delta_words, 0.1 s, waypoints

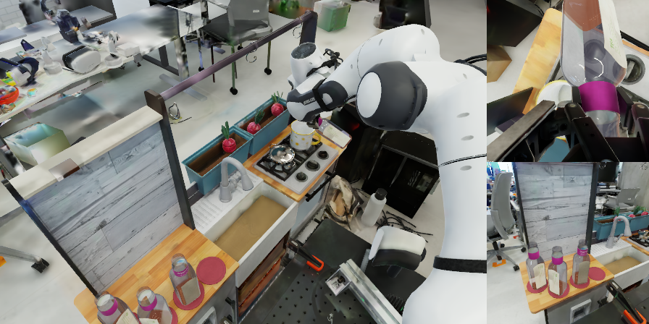R 264 709 910, 30 92 27, -23 34 -91, 39. Camera 919, 0 71 71, 100 0 0

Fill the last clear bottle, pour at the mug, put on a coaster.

R right 10 down 16 away 65 tipaway 15 ccw 6 tipright 15 close 39
